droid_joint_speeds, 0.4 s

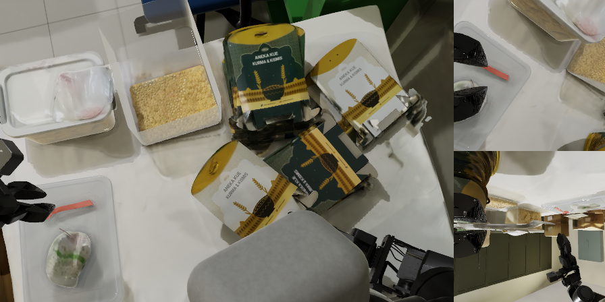R joints 57 -36 -5 -122 86 -28 -32, 197 -116 146, 63 77 -8, 5 6 100, 9. L joints 80 90 68 -118 41 47 -52, 343 366 149, 3 -37 -93, -87 -47 16, 29. Camera 147 35 1136, 21 -5 -98, -23 -97 0

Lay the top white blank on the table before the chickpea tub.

[-0.27, 0.57, 0.73, -0.01, 0.57, 0.26, 0.47, 0.95, 0.00, 0.00, 0.00, 0.00, 0.00, 0.00, 0.00, 0.67]
